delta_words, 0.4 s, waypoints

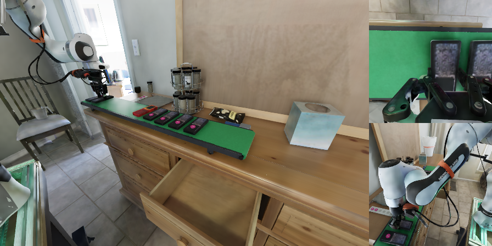R -534 272 887, -1 100 1, -85 -1 53, 53. Camera 335, -2 47 88, 100 4 0

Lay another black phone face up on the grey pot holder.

R right 39 up 39 away 6 tipnear 1 cw 12 close 40
